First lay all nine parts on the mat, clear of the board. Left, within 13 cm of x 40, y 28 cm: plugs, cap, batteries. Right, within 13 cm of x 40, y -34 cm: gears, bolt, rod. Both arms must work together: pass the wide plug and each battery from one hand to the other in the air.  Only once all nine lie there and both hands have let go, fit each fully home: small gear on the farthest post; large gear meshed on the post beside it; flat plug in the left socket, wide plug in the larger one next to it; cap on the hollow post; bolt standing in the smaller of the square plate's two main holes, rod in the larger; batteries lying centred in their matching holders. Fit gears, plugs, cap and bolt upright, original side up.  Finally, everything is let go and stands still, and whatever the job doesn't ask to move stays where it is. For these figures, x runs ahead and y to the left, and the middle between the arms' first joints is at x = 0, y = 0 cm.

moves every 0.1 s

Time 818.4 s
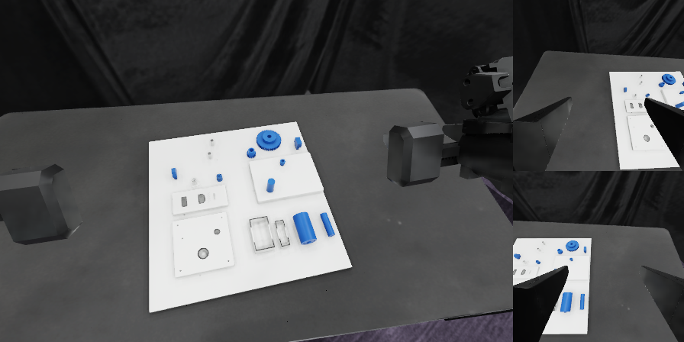C558 R556567308484565574598501521086 L436566285488563576598498517087

R498502502499499500500
R492506506496498499500
R484512511493496498500
R476520515490494497500
R469527518487493497500
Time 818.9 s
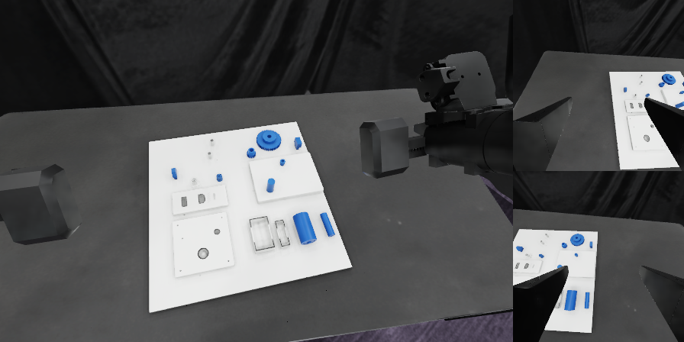C558 R548573313481574565596501527086 L436566285488563576598498517086

R463533519485492496500
R459540518484491494500
R455546515483490493500
R454548511484490493500
R456550506484490493500
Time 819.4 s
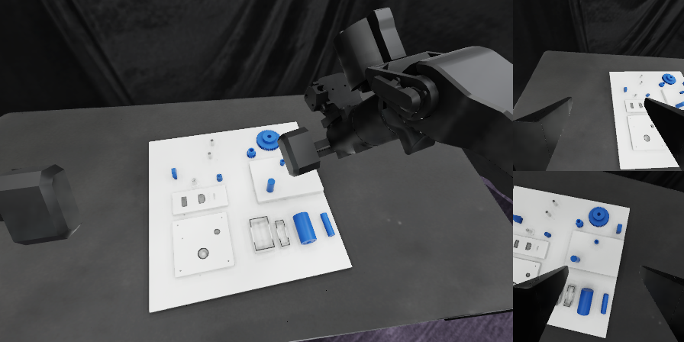C558 R527596320481591538590501543086 L436566285488564576598498517086

R458550501485491493500
R463546498487492493500
R470540496490493493500
R478530496492495495500
R488518497495497497500
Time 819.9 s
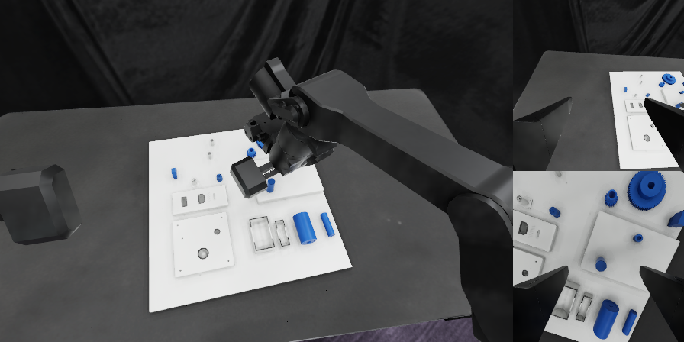C558 R511616318488598518585501553086 L436566285488564576598498517086

R496507499
hold
hold
hold
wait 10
R499506500500500500460
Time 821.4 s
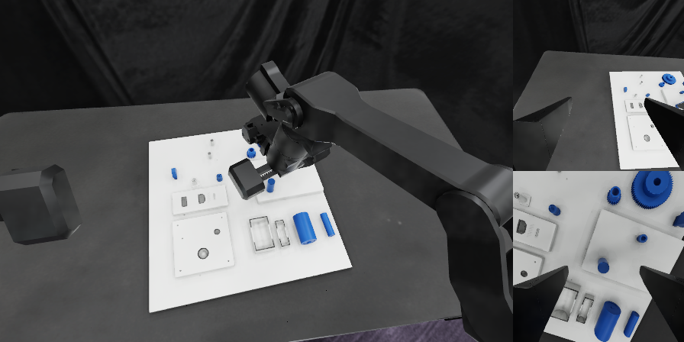C558 R511617318488598517585501553079 L436566285488564576598498517086

R499512501501500500460
R500515502501501499462
R500511501500500499484
R500508501500500500505
R501508499
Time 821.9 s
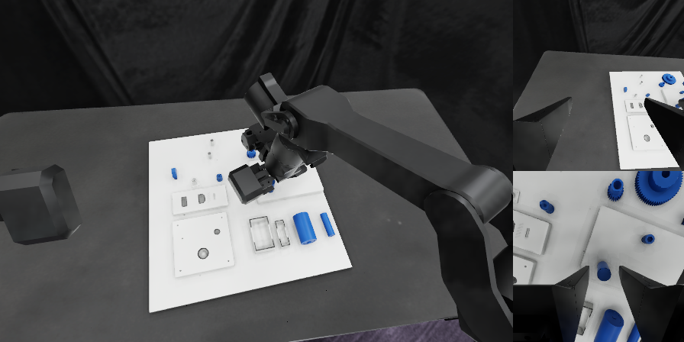C558 R511622319489598518585500553034 L436566285488564576598498517086

R500507500
R500504501
R500501500500500500475
R500501500500500500475
R500502499500500500488
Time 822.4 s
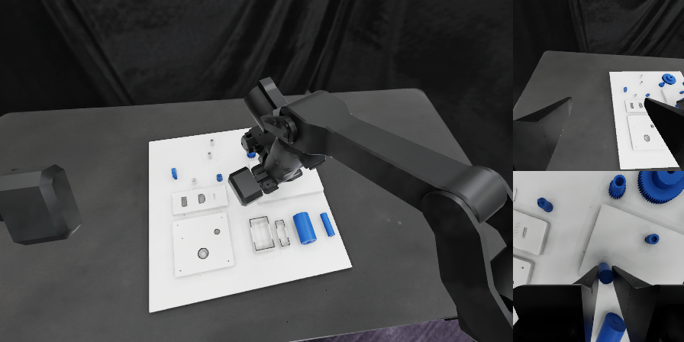C558 R511624319488598518585501553013 L436566285488564576598498517086

R500500500
hold
hold
R501488500500500500504
R501474499
R515468508500504500500
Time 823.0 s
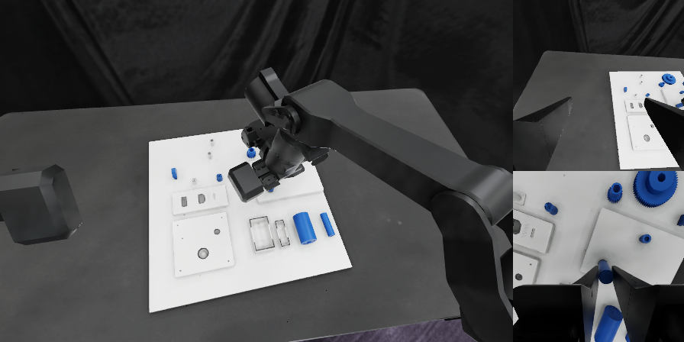C558 R511618319488598518585501553013 L436566285488564576598498517086

R528469516500508500500
R522482512500506500500
R507494504
R498501499
hold
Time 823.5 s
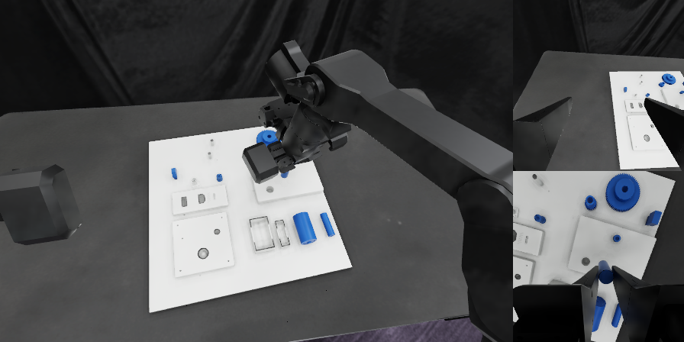C558 R518612323490598519588500547013 L436566285488564576598498517086

hold
hold
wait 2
R508501504500503500500
R532505516500509500500
R562509529500517500500
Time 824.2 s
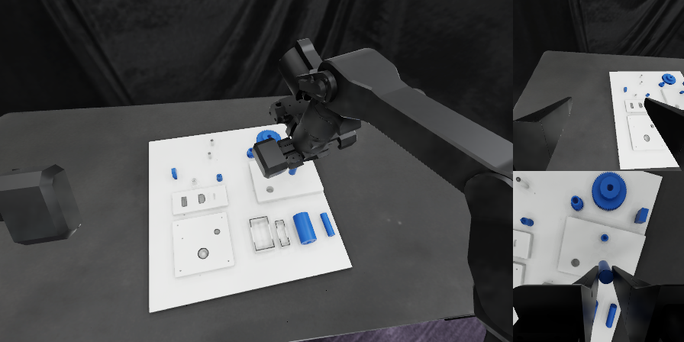C558 R526613327491598519592500540013 L436566285488564576598498517086

R589512534499523500500
R605513531499526500500
R610514521499527500500
R604514510500525500500
R585511501500520500500
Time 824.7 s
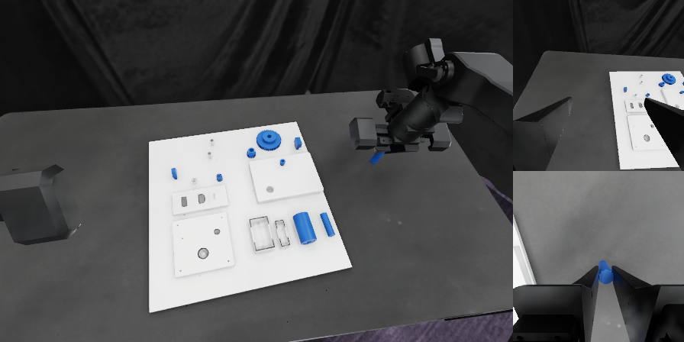C558 R573618338500598520600500500013 L436566285488564576598498517086

R553508498499513500500
R521503499500505500500
R502501500
hold
hold
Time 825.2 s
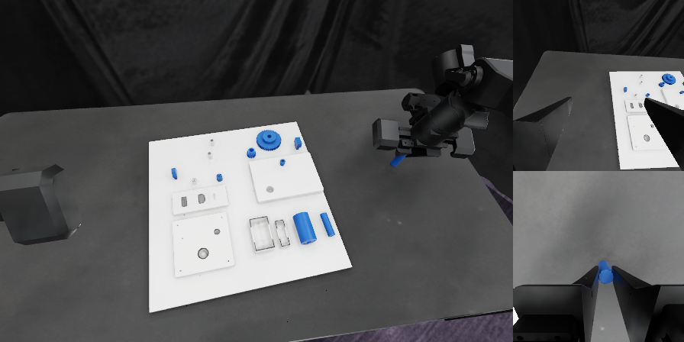C558 R586620338502598520599500490013 L436566285488564576598498517086

hold
hold
R500505500
R500512501501500500500
R500511500
R501509500
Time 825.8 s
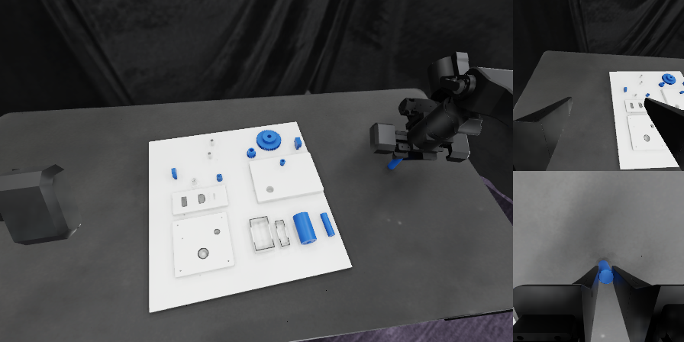C558 R586624338502598521599500490013 L436566285488564576598498517086

R501507500
R500506500
R500506500
R500503500500500500521
R500501500500501500521
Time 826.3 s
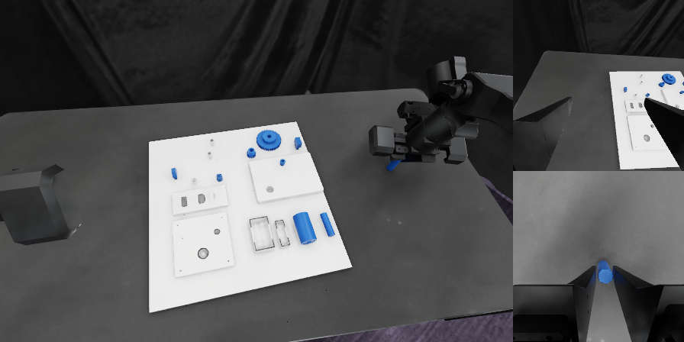C558 R586625338502598522599500490019 L436566285488564576598498517086

R499501499500500500514
hold
hold
hold
hold
R500488500
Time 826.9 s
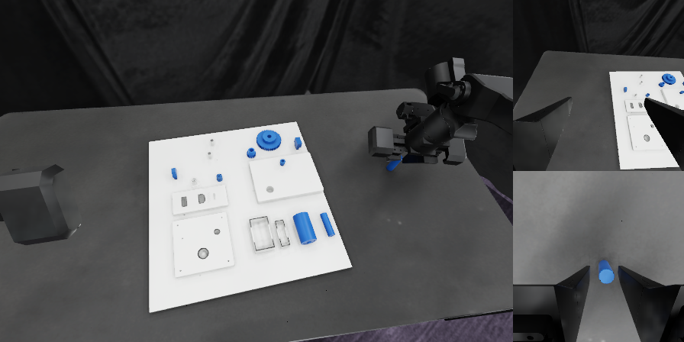C558 R586625338502598521599500490034 L436566285488564576598498517086

R500477500
R486470503500497500500
R470469506500493500500
R477481505500495500500
R492495501
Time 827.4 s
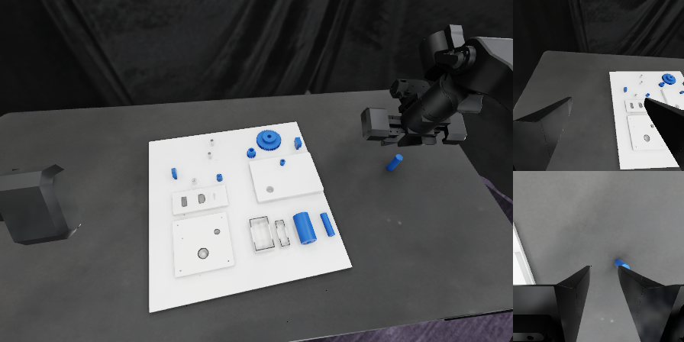C558 R578613339500598522600500496034 L436566285488564576598498517086

R502501499
hold
hold
hold
hold
R487502502500497500500
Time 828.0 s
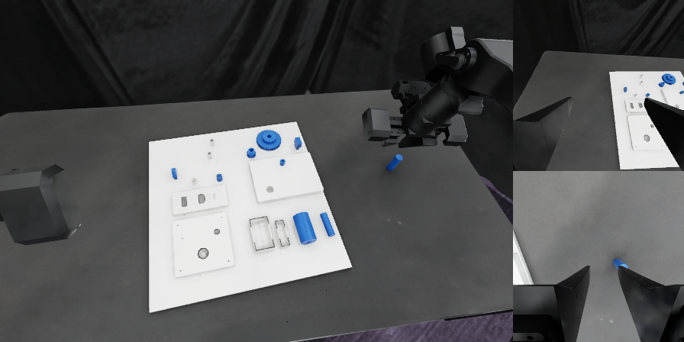C558 R578614339500598521600501496034 L436566285488564576598498517086

R454506507500489500500
R412511508500479500500
R383515501500473500500
R377515490500472500500
R393514481500475500500
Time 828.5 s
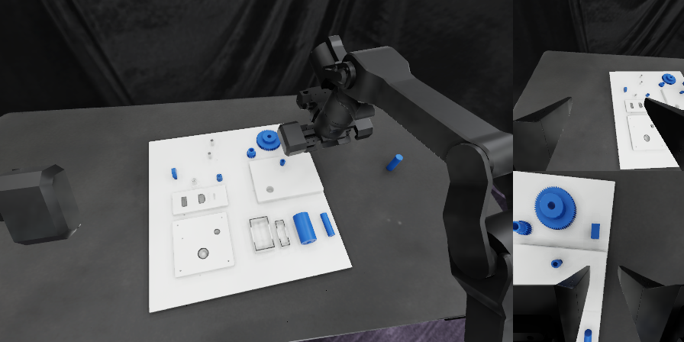C558 R530620338493598520594500534034 L436566285488564576598498517086

R429509482500483500500
R472505492500494500500
R496501500
R502501501
hold
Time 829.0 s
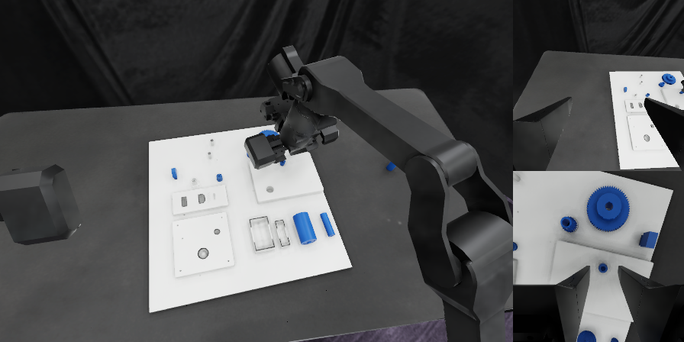C558 R518622335490598519590500543034 L436566285488564576598498517086

hold
hold
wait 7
R500506500
R501511501
R501510501
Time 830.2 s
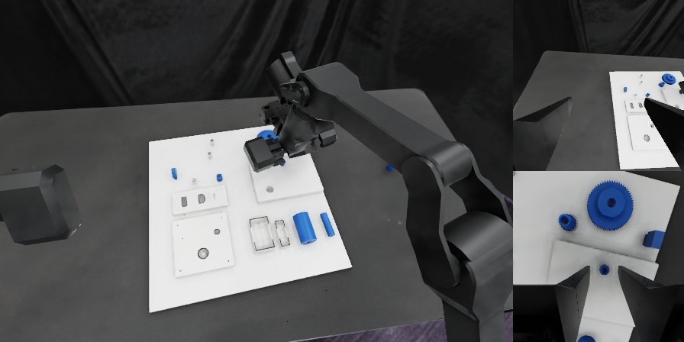C558 R518624335490598519590500543034 L436566285488564576598498517086

R501506501
R500507500
R500506501
R500504500
R500501500500500500473
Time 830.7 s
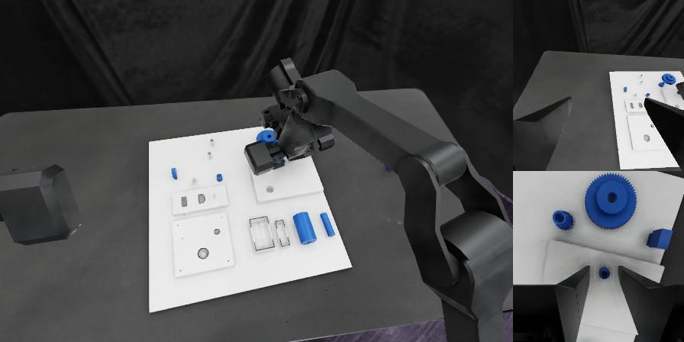C558 R518627335490598519590500543027 L436566285488564576598498517086

R500500500500500500473
R500499501500500500486
hold
hold
hold
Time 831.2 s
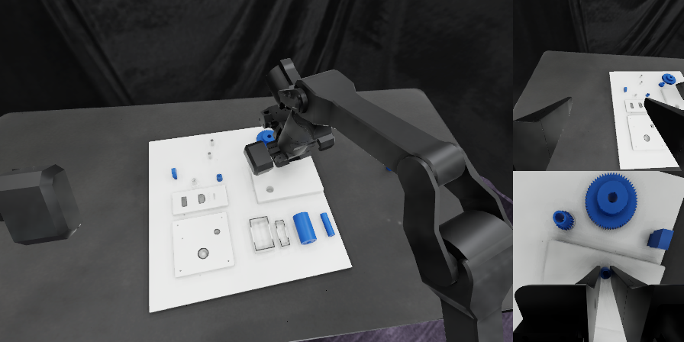C558 R518627335490598519590501543009 L436566285488564576598498517086

R500486500
R501474499
R516467496501503500500
R531470493500506500500
R524484495500504500500
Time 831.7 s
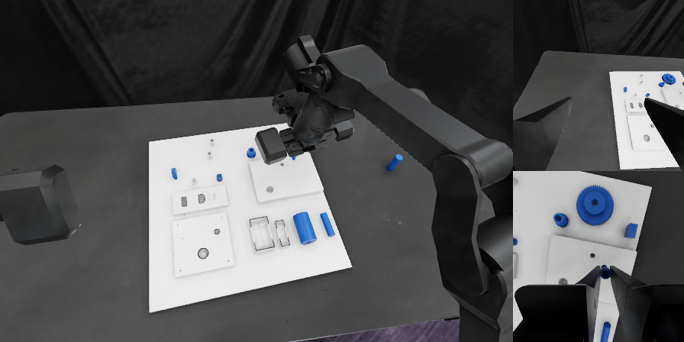C558 R525615334491598520592500539009 L436566285488564576598498517086

R508494499
R499501499
hold
hold
hold
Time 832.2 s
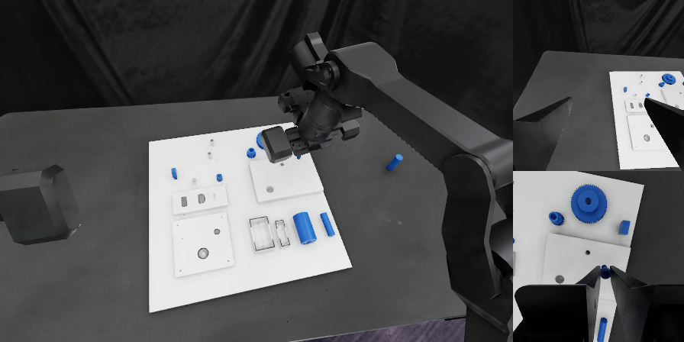C558 R526615334492598520592500538009 L436566285488564576598498517086

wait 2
R502500500
R508500497500502500500
R517500494499504500500
R527501491499506500500
R534501487500507500500
R538502482500507500500
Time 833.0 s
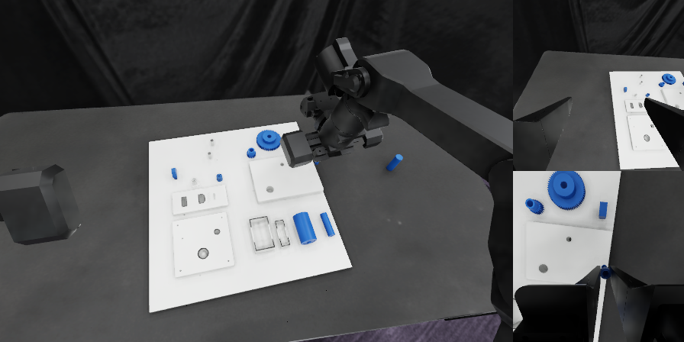C558 R538615329493598520595500531009 L436566285488564576598498517086

R541504478500508500500
R542507473500509500500
R542509469500509500500
R540512466499509500500
R537512465500509500500
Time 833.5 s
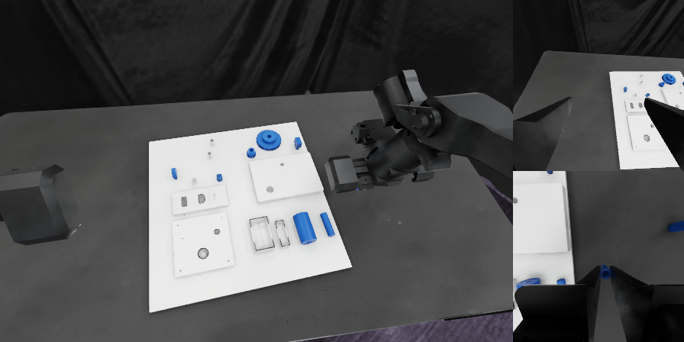C558 R559618315497598521599500516009 L436566285488564576598498517086

R532513465500508500500
R527514466500507500500
R521512472500506500500
R515510478499505500500
R508505487
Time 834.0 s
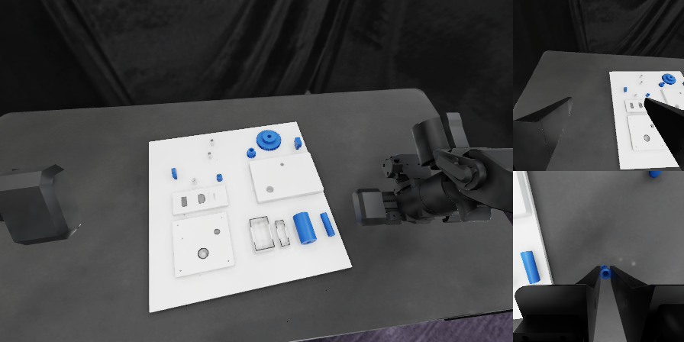C558 R569623301499598521600500505009 L436566285488564576598498517086

R503502494
hold
hold
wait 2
R499507500
R499513500
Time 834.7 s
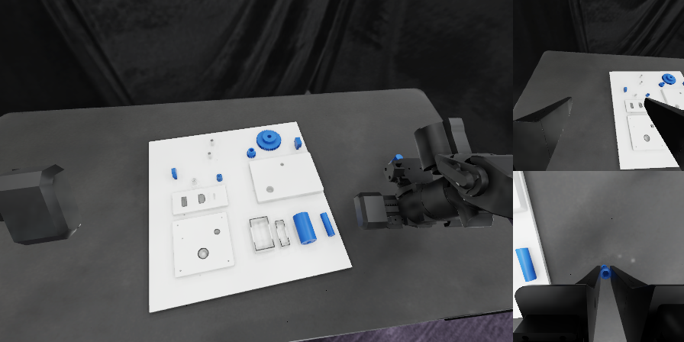C558 R570625300499598522600500505009 L436566285488564576598498517086

R500511500
R500508500
R500507500
R500506500
R500504501
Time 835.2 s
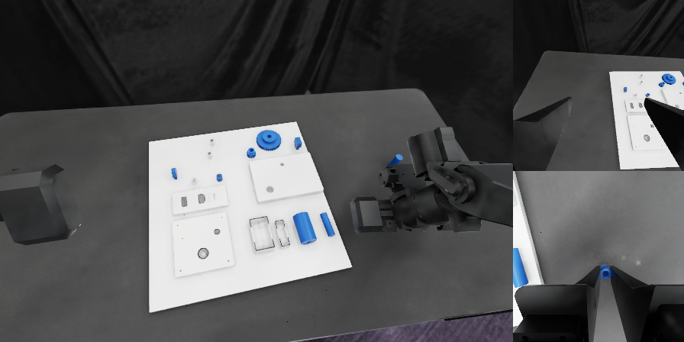C558 R570629300499598522600500505009 L436566285488564576598498517086

R500502500500500500521
R500501500500500500521
R500500500500500500514
hold
hold
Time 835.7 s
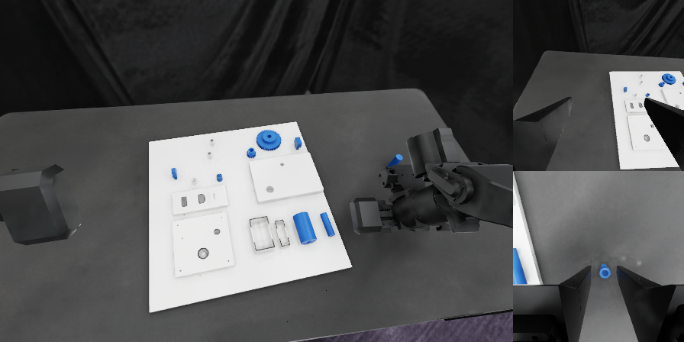C558 R570629300499598522600500505030 L436566285488564576598498517086

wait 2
R500493500
R500486499
R491476513501498500500
R483471526503495500500
R487481520502496500500
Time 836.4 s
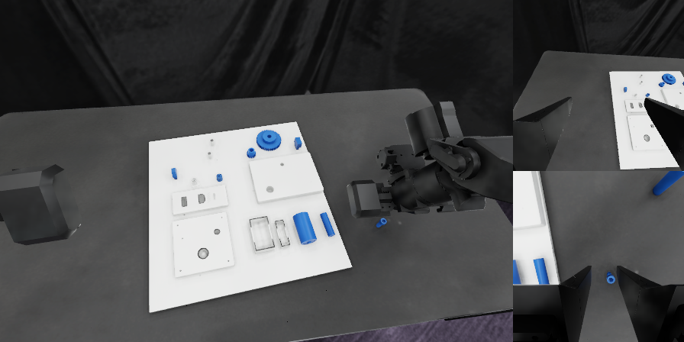C558 R566620306498597524600500509030 L436566285488564576598498517086

R495495506
R500502499
hold
hold
R498500502
R491498512502498500500
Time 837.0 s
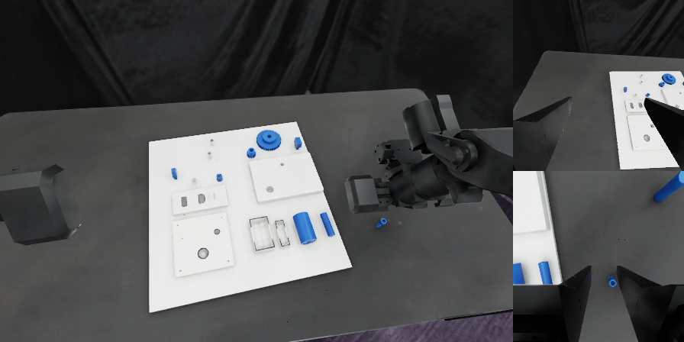C558 R564619308497597524599500510030 L436566285488564576598498517086

R482496524503495500500
R470494533504492501500
R461494540505491501500
R452495544506490502500
R444497545507489502500
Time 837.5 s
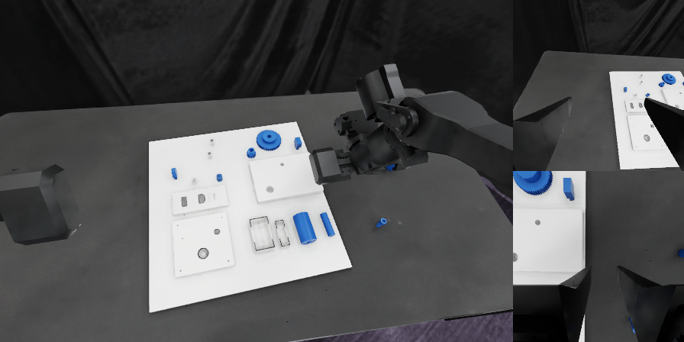C558 R549617324493595529597500522030 L436566285488564576598498517086

R437499542507488502500
R432502537507487502500
R432504531506488502500
R435505524506489503500
R440506517505490503500
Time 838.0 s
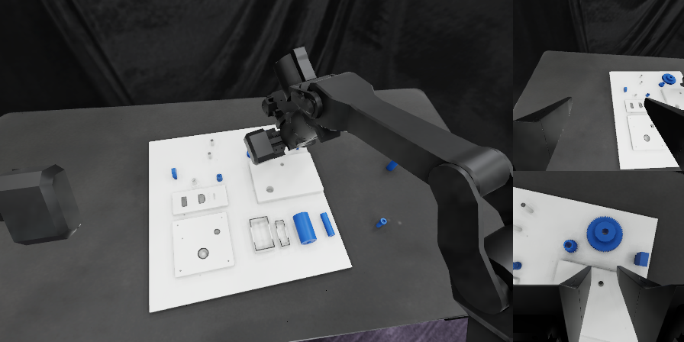C558 R514620341482591538590500544030 L436566285488564576598498517086

R449508511504491502500
R461506507503494502500
R477504503502497501500
R492501502
R499499502
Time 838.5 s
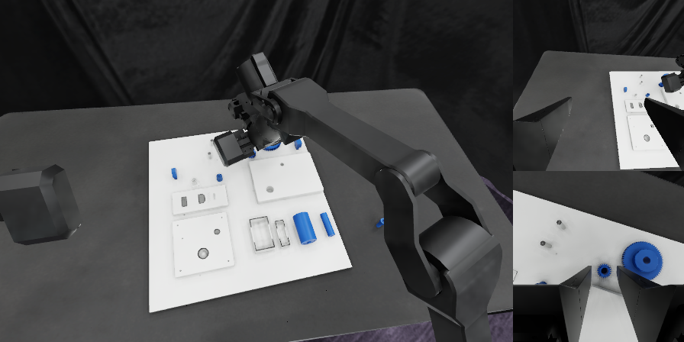C558 R500622344477589539586500551030 L436566285488564576598498517086

hold
hold
hold
hold
R500506500
R500512500
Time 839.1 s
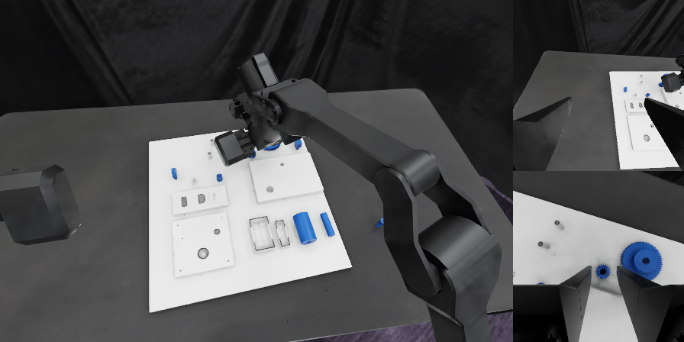C558 R500624344477589539586500551030 L436566285488564576598498517086

R500510500
R499507500
R500507500
R500507500
R500505499
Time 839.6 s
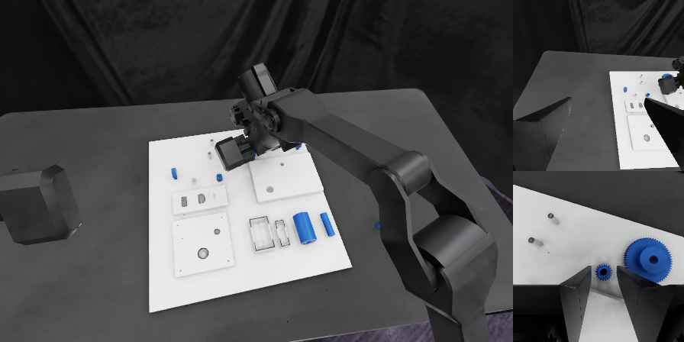C558 R500628344477589539586500551030 L436566285488564576598498517086

R500502500500500500478
R499501500500500500478
R500500500500500500491
hold
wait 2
R500491500500500500505
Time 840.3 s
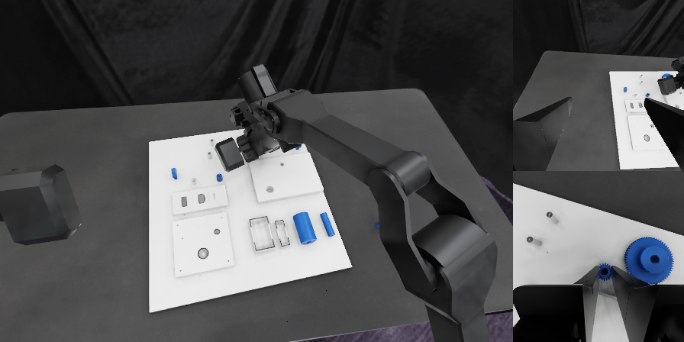C558 R500628344477589539586500551012 L436566285488564576598498517086

R501482500
R516473499500502500500
R533471499500505500500
R526482500500505500500
R508494500
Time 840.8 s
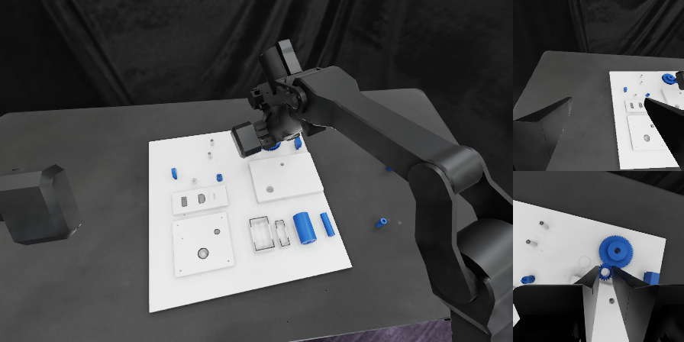C558 R509617344479589541589500546012 L436566285488564576598498517086

R497500499
hold
hold
hold
hold
